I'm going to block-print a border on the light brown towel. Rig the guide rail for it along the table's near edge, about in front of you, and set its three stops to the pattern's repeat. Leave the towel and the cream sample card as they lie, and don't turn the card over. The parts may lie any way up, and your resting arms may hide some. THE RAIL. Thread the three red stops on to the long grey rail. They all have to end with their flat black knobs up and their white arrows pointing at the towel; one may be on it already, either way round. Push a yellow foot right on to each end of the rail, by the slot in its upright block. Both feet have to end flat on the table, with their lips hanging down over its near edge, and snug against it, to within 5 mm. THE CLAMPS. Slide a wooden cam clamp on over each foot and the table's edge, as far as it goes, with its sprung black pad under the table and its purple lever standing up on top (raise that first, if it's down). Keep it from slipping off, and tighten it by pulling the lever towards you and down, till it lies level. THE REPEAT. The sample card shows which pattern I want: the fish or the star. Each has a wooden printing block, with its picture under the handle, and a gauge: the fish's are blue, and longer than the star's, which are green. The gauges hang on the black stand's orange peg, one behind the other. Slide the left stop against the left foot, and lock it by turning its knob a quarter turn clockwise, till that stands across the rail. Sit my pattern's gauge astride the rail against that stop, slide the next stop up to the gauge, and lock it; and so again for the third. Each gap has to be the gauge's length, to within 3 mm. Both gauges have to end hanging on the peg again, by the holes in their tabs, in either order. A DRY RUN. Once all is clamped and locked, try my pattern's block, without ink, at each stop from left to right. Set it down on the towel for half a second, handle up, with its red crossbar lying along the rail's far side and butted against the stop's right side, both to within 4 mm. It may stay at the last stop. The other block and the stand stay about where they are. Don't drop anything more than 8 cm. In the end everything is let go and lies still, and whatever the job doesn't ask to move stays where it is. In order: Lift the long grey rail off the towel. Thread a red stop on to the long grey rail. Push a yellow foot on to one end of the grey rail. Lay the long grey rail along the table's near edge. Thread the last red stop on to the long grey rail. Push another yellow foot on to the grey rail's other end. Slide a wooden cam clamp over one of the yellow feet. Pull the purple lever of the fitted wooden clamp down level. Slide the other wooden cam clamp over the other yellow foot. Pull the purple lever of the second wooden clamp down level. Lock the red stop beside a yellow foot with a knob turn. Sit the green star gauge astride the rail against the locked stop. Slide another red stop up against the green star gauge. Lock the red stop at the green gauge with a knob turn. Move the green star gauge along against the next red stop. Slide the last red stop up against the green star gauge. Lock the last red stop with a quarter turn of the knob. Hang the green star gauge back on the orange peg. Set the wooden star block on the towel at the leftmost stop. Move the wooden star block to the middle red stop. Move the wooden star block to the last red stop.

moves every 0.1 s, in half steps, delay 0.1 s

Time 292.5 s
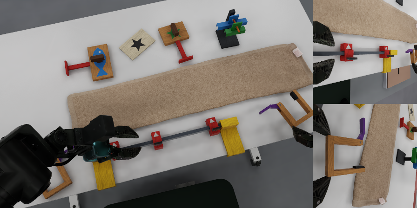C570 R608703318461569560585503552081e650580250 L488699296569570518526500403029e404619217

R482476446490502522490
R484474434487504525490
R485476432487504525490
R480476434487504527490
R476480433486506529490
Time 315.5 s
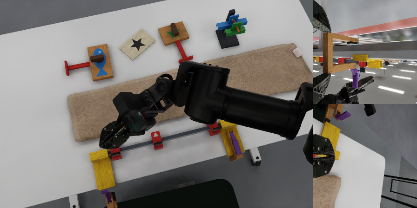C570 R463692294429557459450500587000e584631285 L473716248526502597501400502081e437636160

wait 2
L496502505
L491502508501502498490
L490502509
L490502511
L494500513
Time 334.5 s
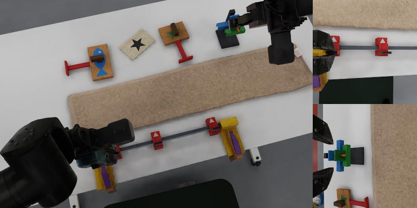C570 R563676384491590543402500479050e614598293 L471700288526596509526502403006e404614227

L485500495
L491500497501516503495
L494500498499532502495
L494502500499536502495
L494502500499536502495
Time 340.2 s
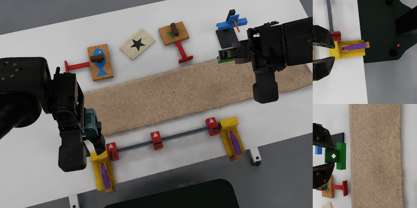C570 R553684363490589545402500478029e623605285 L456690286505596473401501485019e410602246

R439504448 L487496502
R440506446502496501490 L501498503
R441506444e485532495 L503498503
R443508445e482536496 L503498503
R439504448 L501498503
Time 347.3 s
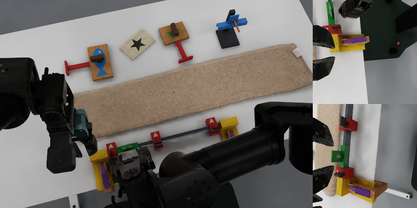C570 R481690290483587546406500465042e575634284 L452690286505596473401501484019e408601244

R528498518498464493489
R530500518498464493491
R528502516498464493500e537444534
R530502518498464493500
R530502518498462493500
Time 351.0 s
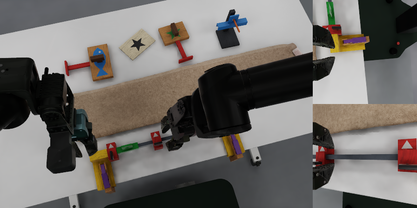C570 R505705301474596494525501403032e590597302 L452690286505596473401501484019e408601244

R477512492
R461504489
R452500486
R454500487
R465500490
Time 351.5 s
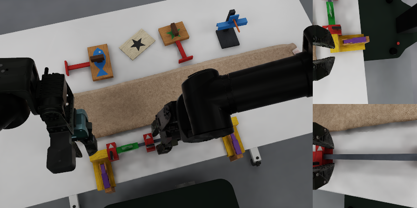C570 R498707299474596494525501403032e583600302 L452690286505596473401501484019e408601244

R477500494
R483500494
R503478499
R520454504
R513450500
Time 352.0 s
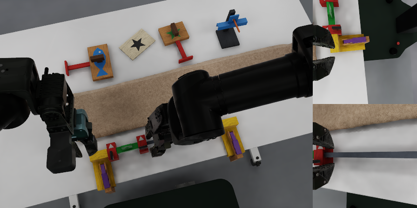C570 R495705298474596493526500403032e579601302 L452690286505596473401501484019e408601244

R499460489
R484480480500500500487
R479494489500500500487
R477500488500500500490
R484502490
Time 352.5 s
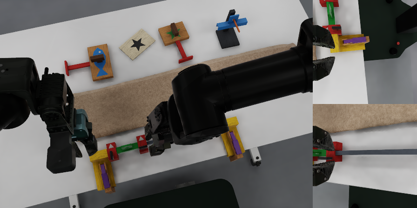C570 R494699296474596494525501403021e580598303 L452690286505596473401501484019e408601244

R484502490
R485502493
R489502494
R495500496500500500481
R499500497500500500481
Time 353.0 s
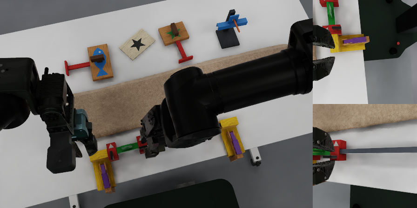C570 R491699294474596494525501403019e577599302 L452690286505596473401501484019e408601244

R499500497498500499488
R498500499500500500495
R498500499500500500495e501510498
R498500499500500500495
R496500499
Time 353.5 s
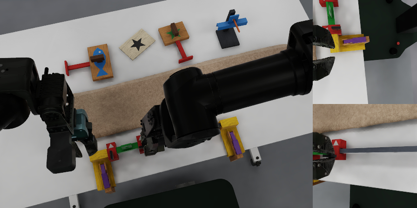C570 R491699294475597494525500403006e577599302 L452690286505596473401501484019e408601244

R494500498
R494500498500516500495
R494500498500532500495
R494500498499538502495
R494500498499538502495
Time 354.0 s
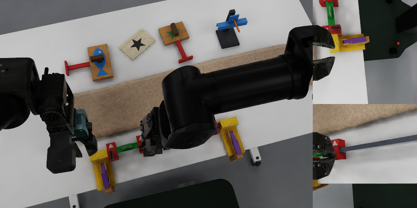C570 R491699294475597498511501401006e577604301 L452690286505596473401501484019e408601244

R494500498497538501495
R496500501497540503495
R496500501499540504495
R496500501499540502495
R496500501499538502495
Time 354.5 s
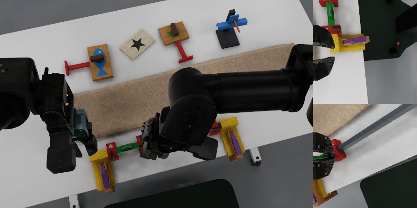C570 R491699294475597507476501403006e580614297 L452690286505596473401501484019e408601244

R496500501499538502495
R496500501499538502495
R496500501499538502495
R495500503499540502495
R495500503501540503495
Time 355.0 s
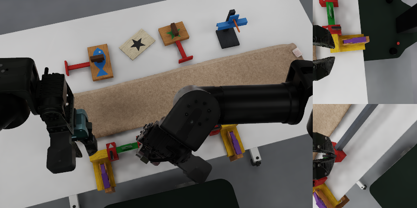C570 R491699294479597514448501415006e582620294 L452690286505596473401501484019e408601244

R495500503501538503495
R497500503499538502495
R497500503499540502495
R497500503501540503495
R497500503501538503495
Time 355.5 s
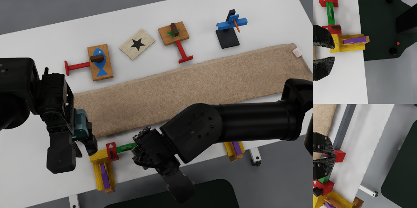C570 R490699294485597521419501441006e583628288 L452690286505596473401501484019e408601244

R496500505502538501495
R498500506502538501495
R498500506501538503495
R498500506501538503495
R499500504502538501495
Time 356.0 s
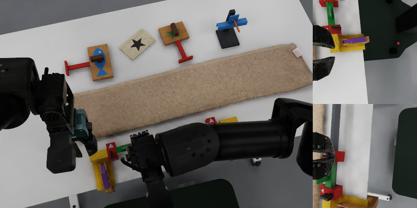C570 R490699294492597525405501469006e581635282 L452690286505596473401501484019e408601244

R499500504502522501495
R498500506502508501495e499496504
R500498506e501492509
R500498506
R500500506
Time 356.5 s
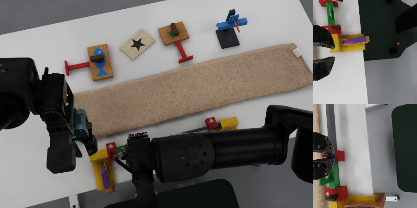C570 R490699294497597526401501486006e579637280 L452690286505596473401501484019e408601244

R500500506
R498500506
R498500506
R500500506499500502515
R500500506499500502515
R499500504502500501513
R499500497500498500506
R499500496
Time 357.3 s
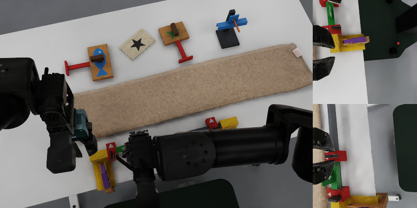C570 R490699296496596527401500486019e579637280 L452690286505596473401501484019e408601244

hold
hold
hold
R509472497 L524498510500498500530
R520444492 L546496520498496499530
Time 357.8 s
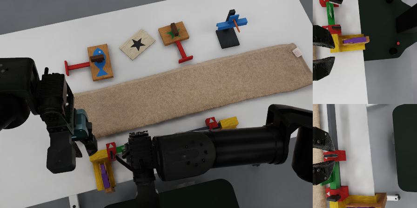C570 R490699295496596526401500485020e579637280 L452690286505596473401501484019e408601244

R515446494 L545496517499498497524
R531468508e532472525 L544498519498496499509
R552484522e552462528 L555498525498492499500
R567488533 L569498527499494497500
R564490528 L565498526498494499500
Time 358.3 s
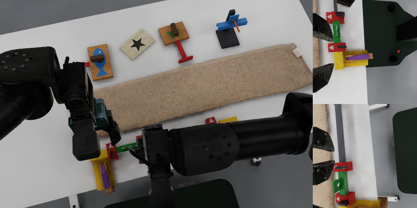C570 R499690297496597526401500485020e588631285 L465688292507596473402501479048e414603251

R539494517 L540498513
R533494515e533470513 L536498512
R535494514e537464515 L537500515498496499500e523492525
R544494521 L543498517e525492525
R524496510 L520498511
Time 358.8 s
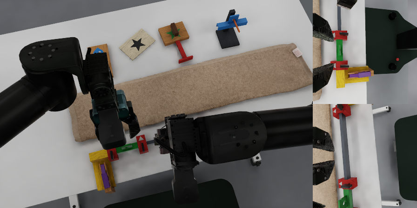C570 R510688301496596526401500485020e599625287 L477688297509595472403502476048e420604257

R519498506 L507500504
R519496506
R522496510e520474511
R516496508e515472513
R516498508
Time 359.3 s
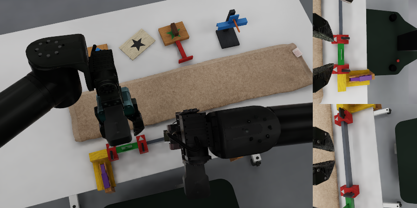C570 R515687303496596526401500485020e604621287 L479688298509596472403502476048e422603259

R513498504
R513498504 Le499488504
R513498504 Le499486504
R509500503e506486506
R502498501e500488506
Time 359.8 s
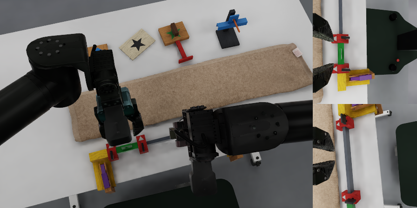C570 R518687305496596526401500485020e607618288 L478688298508596472403501476048e422602259

hold
hold
hold
hold
hold
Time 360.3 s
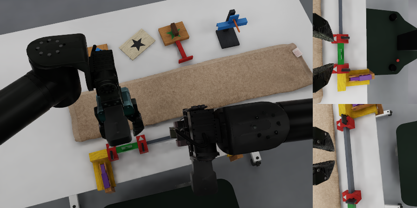C570 R519687305496596526401500485020e607617288 L479688298508595472403501476048e422602259

hold
L499526489508498503500
L496550480516496503500
L495560471509498503500
L498556476504498501500
L500538487
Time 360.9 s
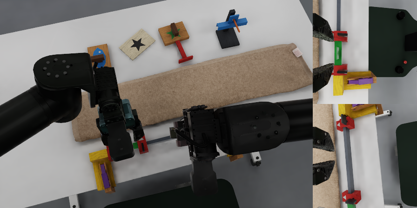C570 R519687305496596526401500485020e607617288 L478695296507597479404502474048e419604256

Re497486509 L499522489
Re497486509 L497510495500500500460
L497504497499500502460
L497502497499500502460
L499502497500500500471
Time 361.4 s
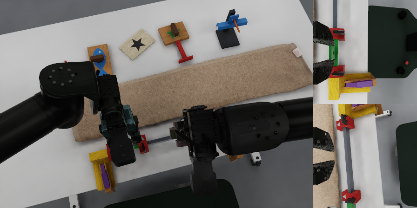C570 R519687305496596526401500485020e607615289 L479700294507598480404502473029e419606255

L499502497500500500471
L499502497500500500471
R511504504502486501511 L499492497
R521506507500468500511 L498480499
R528506511501466498509 L502454501
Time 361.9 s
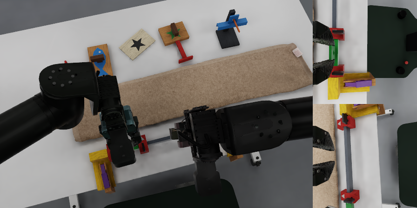C570 R519687305494596526402499481022e608614289 L479700294507598480404502473030e419606255

R525504515503472499500 L505432504
R522504510503476499500 L506430506
R524504510501474498500 L527440515
R525506513501468498500 L546448520500500500490e522494522
R519504513503478499500 L541464516e523498520
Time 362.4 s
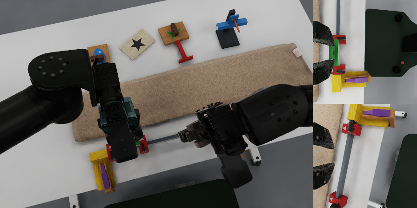C570 R524689306487596523413500451031e615607289 L482686294507598479404501473030e418601256

R521504511503478499500 L544482515
R523506508501466498500 L547494516498500499490
R531506515501464498500 L561504518
R530504516503464499500 L559514520
R531504515503464499500 L552528513
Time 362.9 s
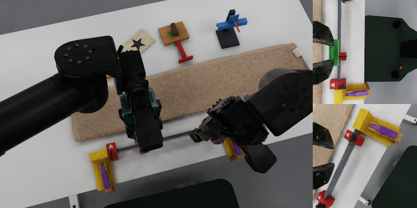C570 R529690307482596519428500431031e619602289 L493683298507597478404501473030e425602261

R529506514503462499500 L545540511
R529506514503462499500 L526528504
R529504514503464499500e513496492 L508510501
R529502514503464499500e514496490
R526504511500462500500
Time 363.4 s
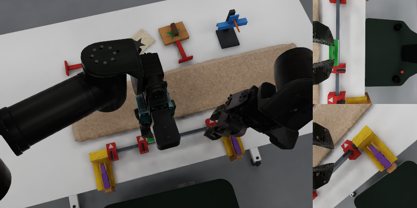C570 R537692310476596513459502409031e623598287 L501689300507597478404501473030e433605265

R527504509501462498500
R530504512503462499500
R529506508501462498500
R531508508501464498500
R518504504502478501500
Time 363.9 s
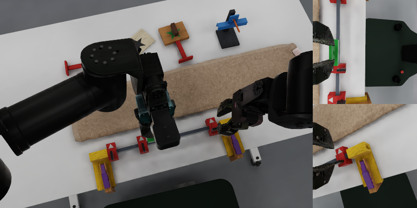C570 R544693312473596504492502400031e627594284 L501689300507597478404501473030e433605265

R518504502501482498500
R516504501500476500500
R518504508502476501500
R515504505501488498500
R511504504501490498500
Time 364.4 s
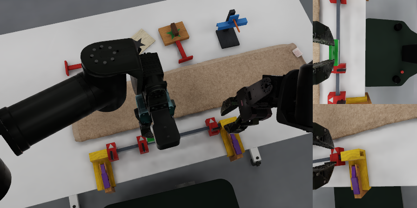C570 R548694312473596499512502401031e630592282 L501689300507597478404501473030e433605265

R511504504500484500500
R515504505500482500500 Le503492505
R517504506501482498500 Le503492505
R511502504501488498500
R506502502
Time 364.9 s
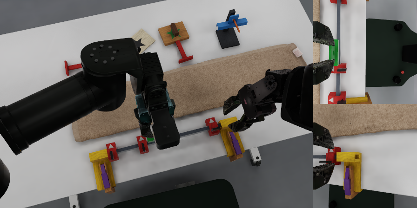C570 R550695313474596495526502403031e631590281 L501689300508597478404502473030e433605266

hold
hold
hold
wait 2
L503516497494500500490
L504530495492500499490
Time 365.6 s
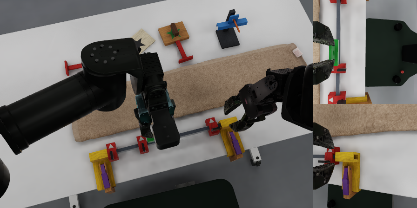C570 R551695313474597495527502404031e631590281 L501689300507597478404501473030e433605266

L503536492494498500490
L501526492
L501520496
L500518500498500499490
L498516499
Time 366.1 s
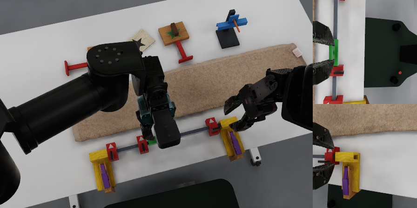C570 R551695313474597495527502404031e631590281 L502695300508596474404501473030e436607266

L496514499
L494514498
L492516497
L492516497
L497510497
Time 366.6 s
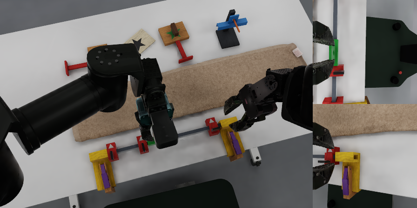C570 R551695313474597495527502404031e631590281 L501698300508596474404501472030e437608266

L499504497
L499502497
L499502497
L499502497
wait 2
R492522497498502499500 L501502498499500502514
R485544495494504498500 L501502498499500502513
R485548489494502498500 L499502497500500500511
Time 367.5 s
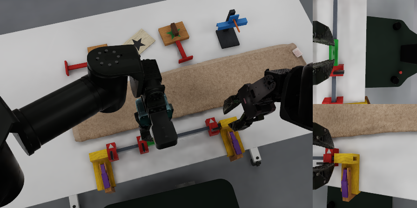C570 R550697314474597495526502403031e630591282 L501699299508596474404500472033e437609266

R488542492 L499498502500500500505
R490532492 L490470509
R490526492 L484442516
R491518495 L485436520
R486512491 L465456511
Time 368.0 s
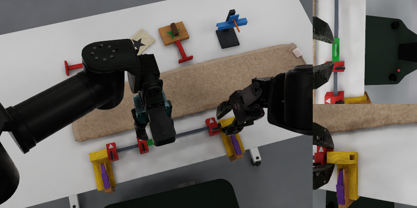C570 R547705313475597494525501403031e626595285 L499694300507596473404499473041e435607266

R478508490 L441474501
R458504486 L425484496502500501500
R442500485 L428484495
R430498481 L429484493
R431500479 L426486494503500499500
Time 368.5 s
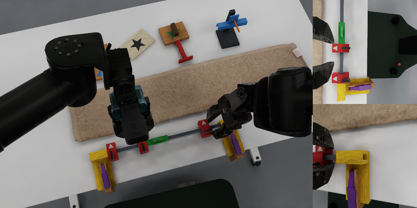C570 R539707310475597494525500403031e619598289 L484687299507596473404500473041e425602261

R433500480 L428486495
R435500480 L428486495504498499500
R436500483 L430484495
R439500482 L428484495
R452500486 L427486497
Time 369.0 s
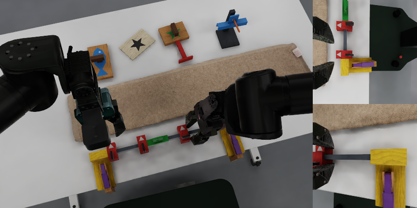C570 R523707306475597494525500403031e608602295 L466685297508596475404501474041e415599253

R464500488 L425486496
R477500492e485516501 L428486495502498501500
R481500494e490514499 L428484495
R499476497 L426486494504500501500
R515454501 L425486496
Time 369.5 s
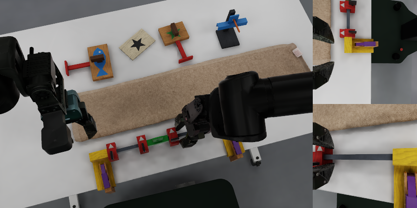C570 R516707304475597494525500403031e602605296 L448682294508597476403501474041e408596247

R513462506 L456490500
R503476499 L463490502
R498482487 L463490498
R496480486 L456490498
R496484492 L470492501
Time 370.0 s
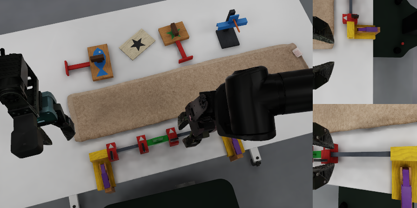C570 R518700303475597494525500403031e604602296 L436680293507597476403501474041e405594243

R490494492499500502487 L487494502
R484500492500500500487 L497496503
R481502487500500500490 L501496504
R482502490 L501496503
R486502491 L501496503
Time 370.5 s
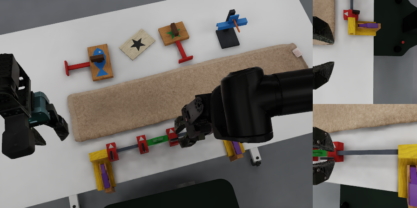C570 R515699301475597494525501403020e603603297 L433680293507597476404501474041e405594242

R486502491 L501498503
R488500492
R494500494498500499481
R499500497498500499481
R501500498500500500488
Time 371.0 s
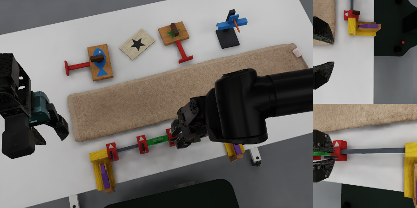C570 R512699300475597494525500403010e600604297 L434679293507597477403501474041e405594242

R500500500500500500495
R500500500500500500495
R501500498500500500495
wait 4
R498500499
hold
R498500499500508500495
R498500499500518500495
R498500499500520500495
R496500499499518502495
